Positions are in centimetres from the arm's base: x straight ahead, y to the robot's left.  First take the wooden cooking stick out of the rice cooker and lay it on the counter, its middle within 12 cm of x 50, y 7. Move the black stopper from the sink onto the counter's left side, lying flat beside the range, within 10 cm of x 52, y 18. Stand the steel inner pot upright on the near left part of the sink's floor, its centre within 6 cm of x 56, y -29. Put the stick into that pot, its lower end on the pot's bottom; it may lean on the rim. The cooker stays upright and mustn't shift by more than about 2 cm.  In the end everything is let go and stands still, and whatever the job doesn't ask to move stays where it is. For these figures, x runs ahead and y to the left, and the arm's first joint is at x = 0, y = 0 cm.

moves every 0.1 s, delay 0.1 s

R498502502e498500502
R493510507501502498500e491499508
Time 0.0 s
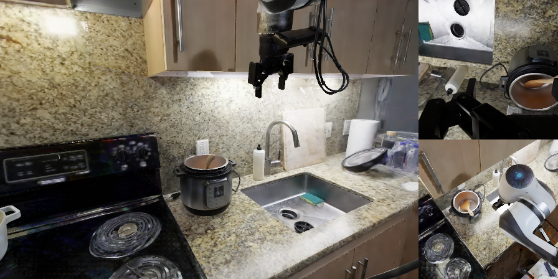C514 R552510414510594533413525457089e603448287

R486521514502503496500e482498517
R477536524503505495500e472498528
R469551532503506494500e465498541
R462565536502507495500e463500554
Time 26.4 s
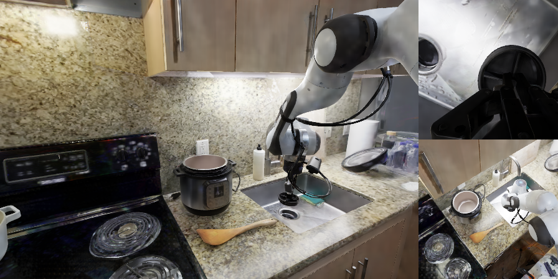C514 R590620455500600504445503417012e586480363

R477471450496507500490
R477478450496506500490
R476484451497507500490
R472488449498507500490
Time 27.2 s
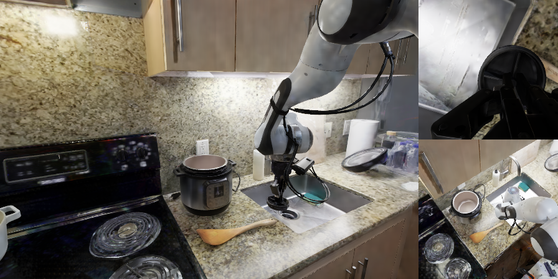C514 R572615437500600501435501424012e580470352

R475490459499505501490
R474490457499505501490
R473490457500506501490
R471490454500507500490
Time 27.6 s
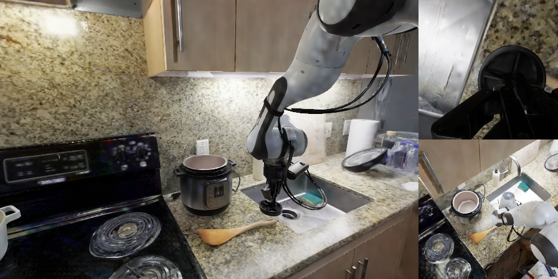C514 R562615429500600500431500428012e577468349

R477490459500506500490
R475490457499506500490
R475490457499506501490
R472491455499507501490
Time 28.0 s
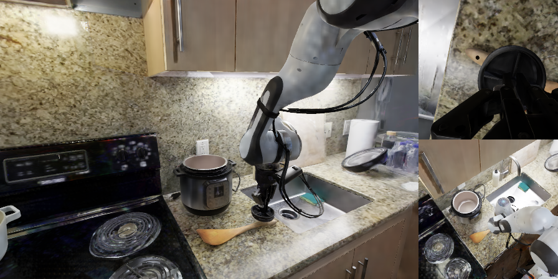C514 R553616422501600501427501432012e575466345

R479491460499505500490
R478491459499505500490
R477491458500506500490
R473491455500507500490
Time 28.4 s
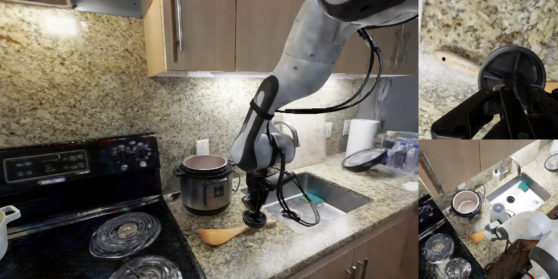C514 R542616413500600500423500436012e571465342

R480491460500506500490
R479491459499505500490
R479492459499506500490
R476492457499507500490
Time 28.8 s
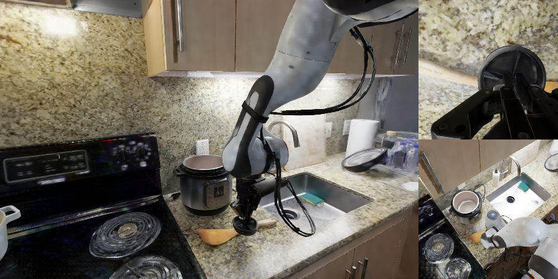C514 R533617406500600501420501440012e569465339

R483492463499505500490
R481492462499505500490
R481492461499506500490
R477492458500507500490
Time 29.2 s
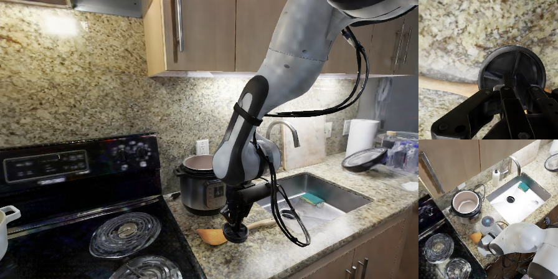C514 R524617398500600500417500445012e566465336

R484492463500506500490
R484498464500505499490
R488503467499505499490
R489506469499505499490
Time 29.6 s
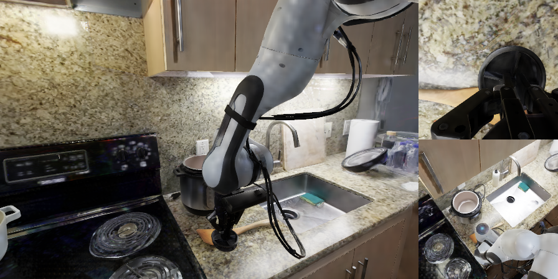C514 R515618390499600501414500449012e563465333

R493508473499504499490
R499512481499503499490
R505513487
R508513492
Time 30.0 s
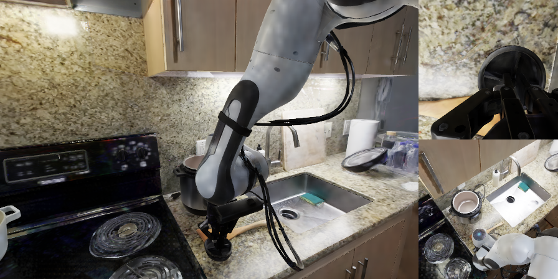C514 R510621384499600500412500452012e559467332

R508512494
R507510494
R505506495
R505505495
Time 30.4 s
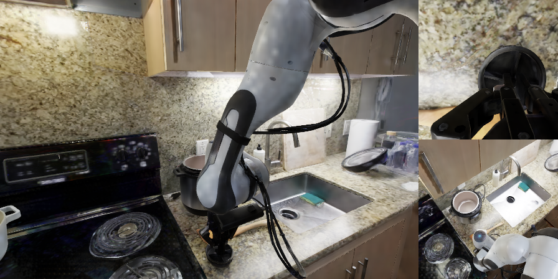C514 R511625384500600501412500452012e557469334

R505505495
R505503495
R506502495
R506501496
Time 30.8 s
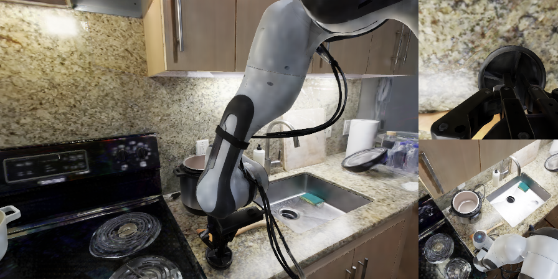C514 R511627383500600501412501452012e556470335

R506499496499501500516
R506498495499501500516
R506498495499501500516
R506498495499501500507
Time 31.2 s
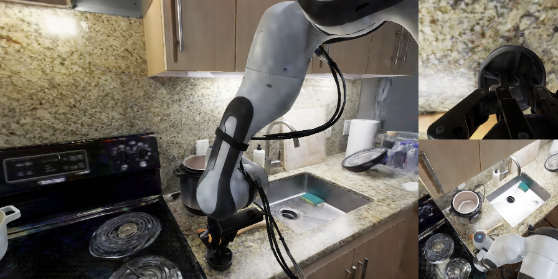C514 R510628384500600501412500452028e556471335

R506498495
R506498495
R506498494
R505497494
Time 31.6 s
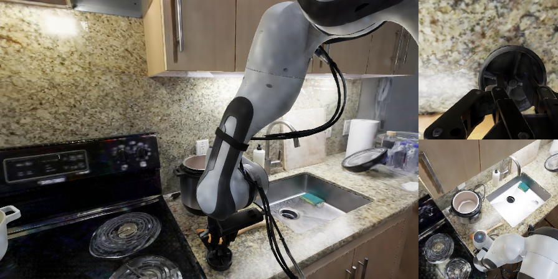C514 R511628384500600501412500453028e556471335

R504497495
R504497495
R503497496
R502497498
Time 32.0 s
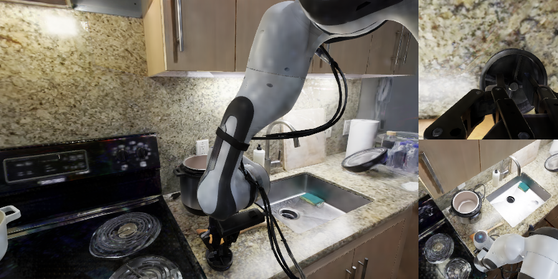C514 R512628383500600500411500454028e556470335

R500497500
R499497501
R498498501
R499499501
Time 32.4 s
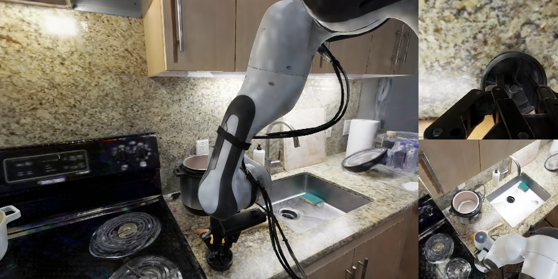C514 R512628382500600500412500453028e557470335

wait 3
R500487500
R500473500
R502450502
R505431504
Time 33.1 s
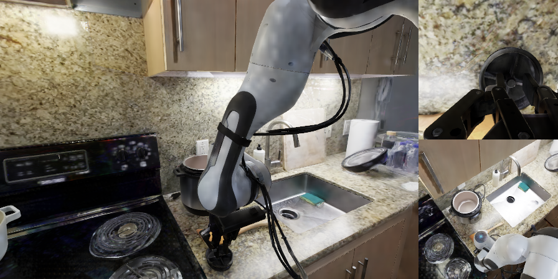C514 R511625383499600500412499453028e559467333

R513422515502500500500
R521420525504501500500
R530429537506501501500
R536438546507502501500
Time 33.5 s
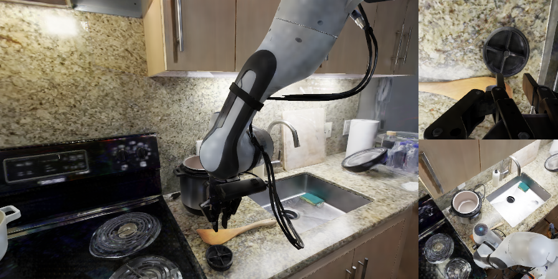C514 R512604388496600502412498452028e570458326

R539446552508501501500
R539450555508500501500
R537452557509499501500
R534452559509499501500
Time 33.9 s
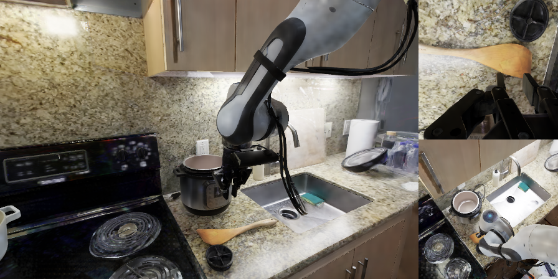C514 R521586403492599510411497454028e581452321

R527455565510499502500
R522459571512499503500
R513468578514499504500
R504477584517500506500
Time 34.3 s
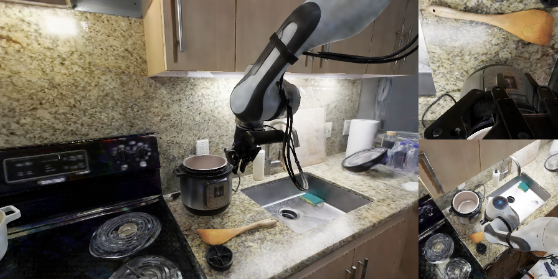C514 R529572421487597521412498453028e587451320

R493490589519500508500
R485502592521500509500
R478512594521500509500
R474518595522500509500
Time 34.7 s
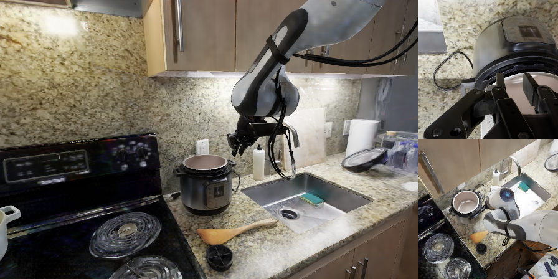C514 R529565442477589539412498453028e585454326

R472520594522500509500
R472520593521501510500
R477518581518501509500
R480515570515501509500
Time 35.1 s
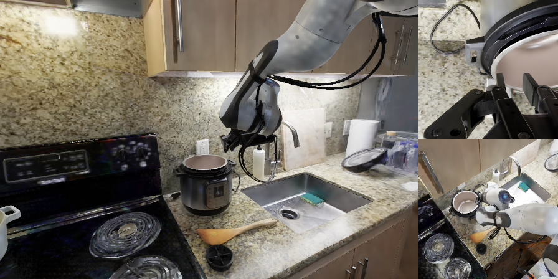C514 R522568464470577557412501452028e580463342

R486511551510501507500
R489507535506501505500
R492503523504500503500
R493500516503500502500
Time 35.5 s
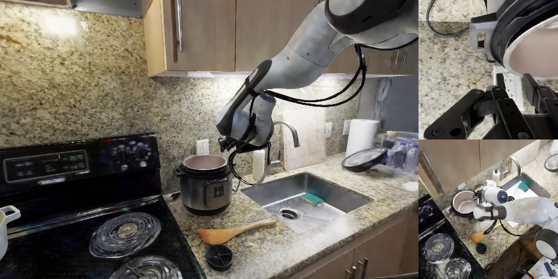C514 R520571476467570563412500453028e582471354

R494500513
R495502512
R497504510
R498505508
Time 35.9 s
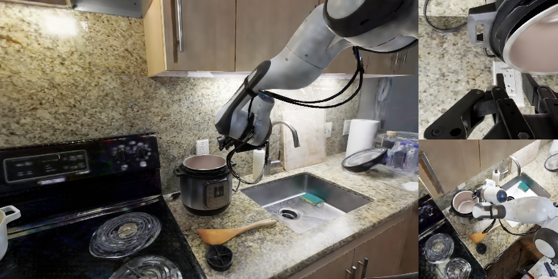C514 R519570478466569564412499453028e582472355

R499504505
R499501502
hold
R499497498
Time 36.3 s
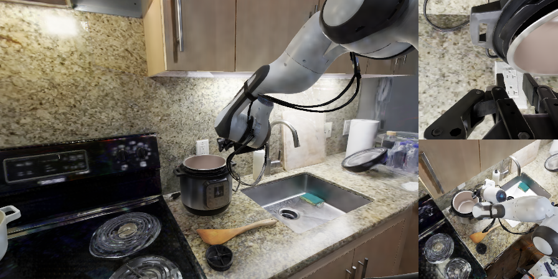C514 R518572480466568565412500453028e582474357

R500497498
R501498497
R501499497
R501499497
R501499497
R501499497
R501499497
R501499497
R501499497
R501500497
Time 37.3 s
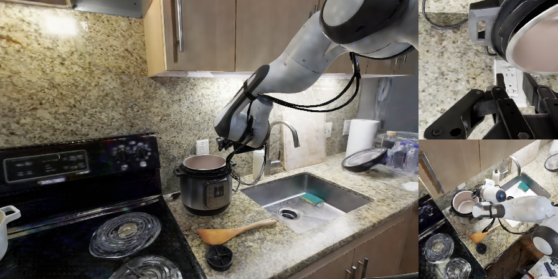C514 R518571480465568565412500453028e582474357

R501501497
R501501497
R501501498
hold
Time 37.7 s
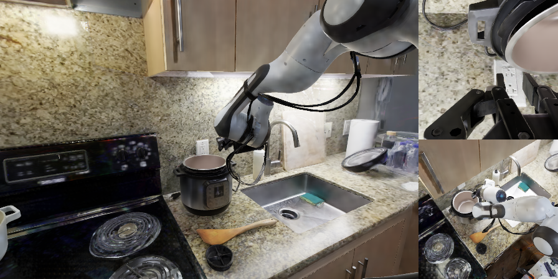C514 R518571480465568565412500453028e582474357

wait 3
R500509501
R499516502
R499518503
R499521505
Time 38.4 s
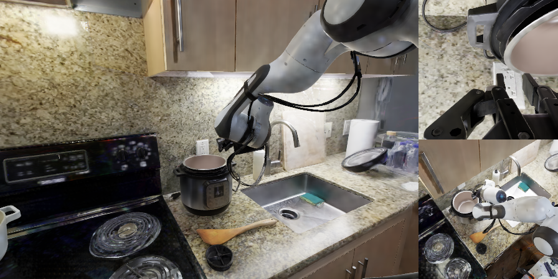C514 R518573479466569564412500453028e582474357

R499520507
R499518508
R498515509
R498513510
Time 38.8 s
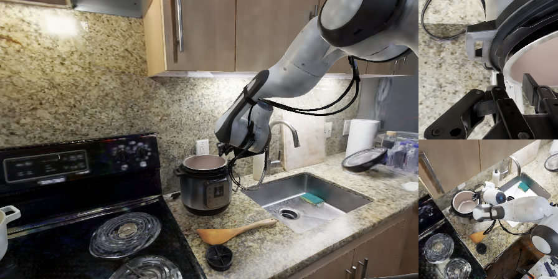C514 R518577478466570563412500453028e581476358

R498513510
R497512510
R497511511
R496508511
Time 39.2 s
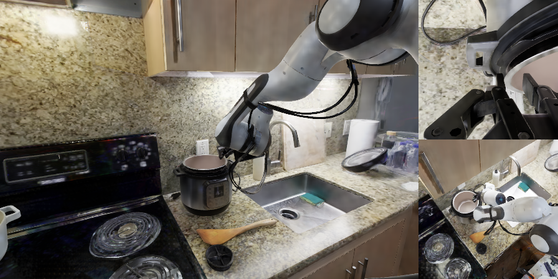C514 R518581477466570563412500453028e581477359

R496505511
R496503511502500502500
R496502512503500502500
R496502512502501502500
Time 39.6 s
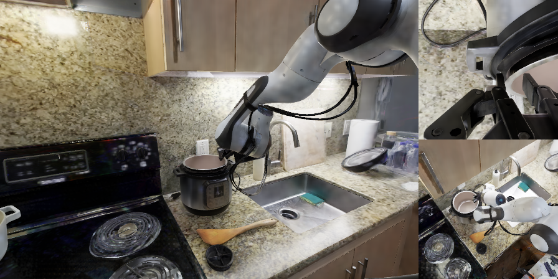C514 R519582477466570563412500452028e581478360

R496502510
R497502508
R497501505
R498500502
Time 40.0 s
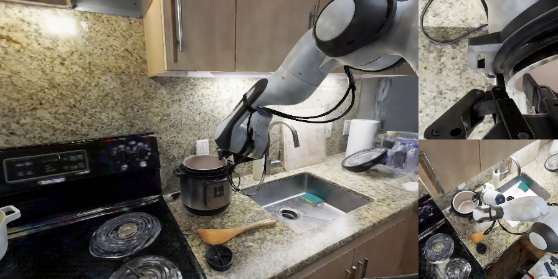C514 R518582480466569564412500453028e581480362

hold
hold
R501499498
R501499498
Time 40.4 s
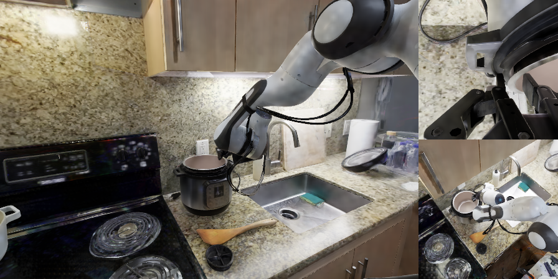C514 R517582481466568565412499453028e581481362

R501499498
R501499498
R501499498
R501499498
R501499498
R501499498
R501499498
R501499498
R500499498
R500500498
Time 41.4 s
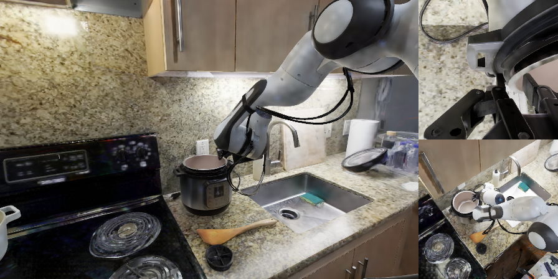C514 R518582481466568565412500453028e581481362

R500500497
R501501498
R501501498
R501501498
R501501498500499499472
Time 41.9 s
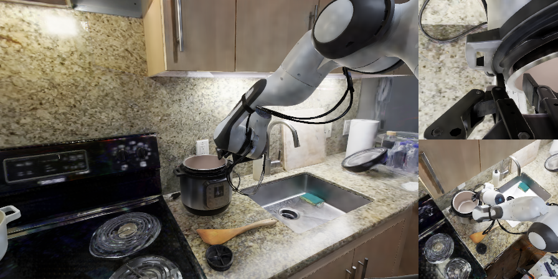C514 R517582480466568565412500453028e581481362

R501501499500500499472
R501500499500500500475
R501500500500500500485
R500500500500500500487
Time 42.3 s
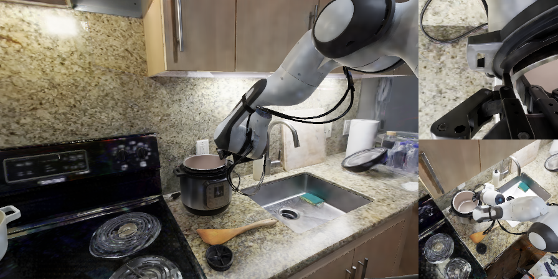C514 R518582480466568564412500453013e581480362

R499500501500500500488
R499500501500500500488
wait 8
R499489501
R499477501
R499464501
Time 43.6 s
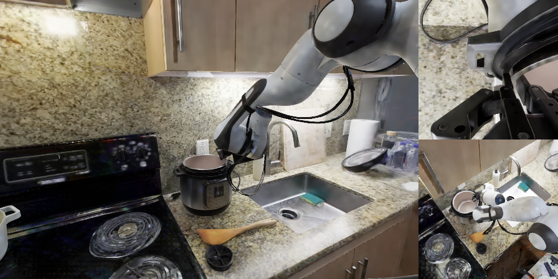C514 R518582480466569564412501453013e581480361

R499451501501500502490
R498441500502501502490
R499434501503502502490
R499432500503503501490
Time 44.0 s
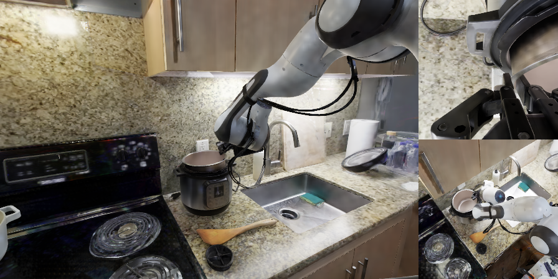C514 R517574480466570563413502451012e580475357

R499432500504503500490
R498436498505503497490
R497441496506503495490
R493453494507503491490
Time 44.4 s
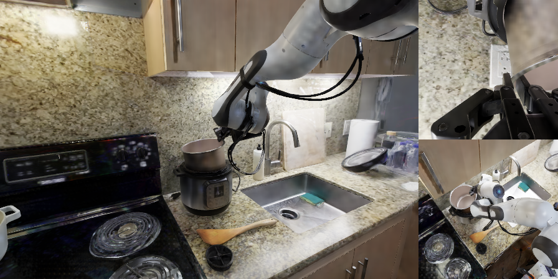C514 R515558479468569565413506451012e576468348

R494466494507503492490
R491476492508502488490
R493486493506501491490
R491496494506501489490
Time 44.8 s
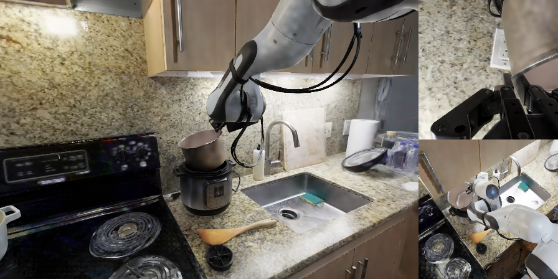C514 R512548477476567570414518453012e567466338

R490504496506501488490
R492507500505501490490
R492509502504501492490
R494510504504501494490
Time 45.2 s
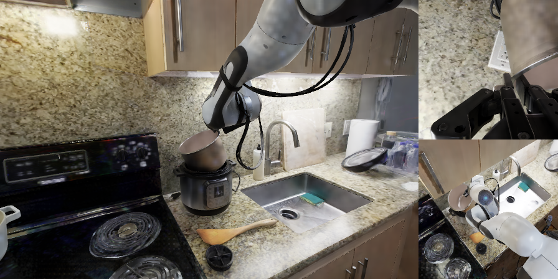C514 R509548474483567572416529454012e558467332

R498507506504501495490
R498506507503500497490
R498507507503500498490
R498506507
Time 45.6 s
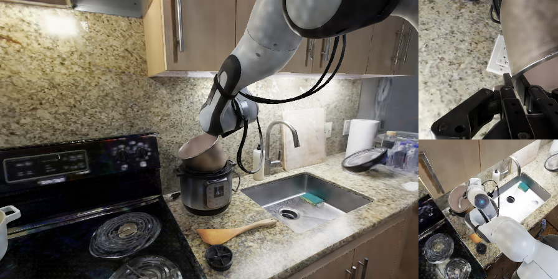C514 R509551473487567573416532456012e554469330

R498508507
R498509506502499498490
R498509506502499498490
R497509506
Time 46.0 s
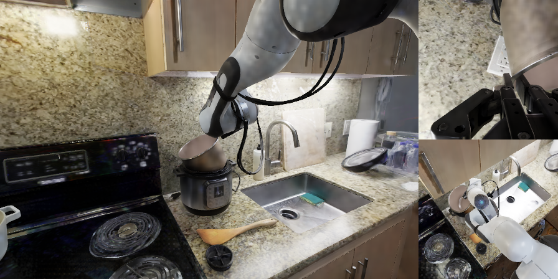C514 R509552474487566574416532456012e553470330

R497508505502499499533
R497508505502499499533
R497507505502498499532
R497507505502498499522
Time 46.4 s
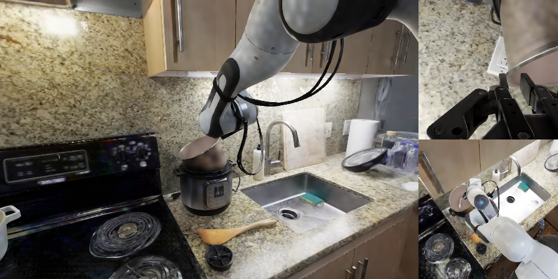C514 R509552474487566574416533456027e553470330

R497507505502498499513
R498508505
R499507504
R500504504
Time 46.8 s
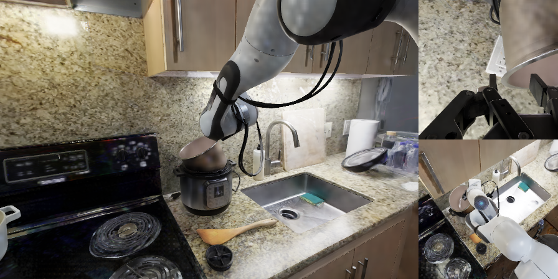C514 R508554474487565574417534455045e553471331

R499501503
R499498502
R499497500
R499498499
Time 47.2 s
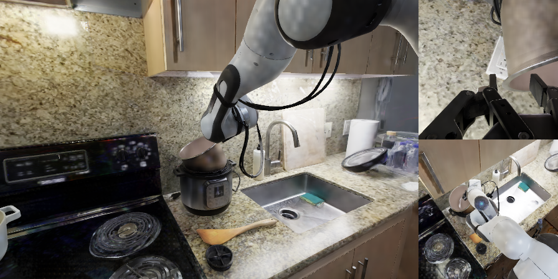C514 R508554475487565575417534456045e552472332

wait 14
R502500499
R502500499
R502500499
R502500499
R502500499
hold
hold
hold
hold
hold
hold
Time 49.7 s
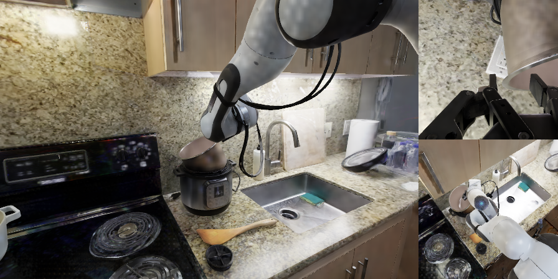C514 R508554475487565575417534456045e553471332

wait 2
R501503501497501501500
R502506502494501502500
R503507503492501505500
R502507506491501507500
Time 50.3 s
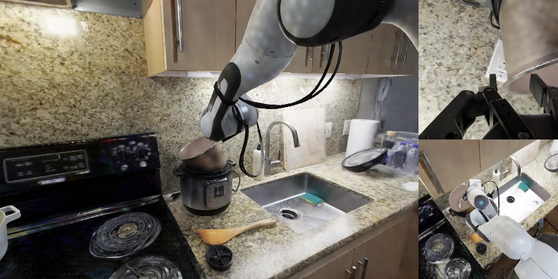C514 R509555474487568572417532455045e554471333

R502505508491501507500
R501503509491501506500
R499502509492500506500
R497502508495500505500
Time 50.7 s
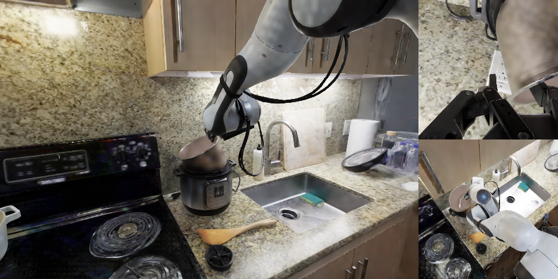C514 R511558474485574566414523455045e559469336

R496503508497499504500
R496503507498499503460
R495503507499499502460
R495501507499499502460
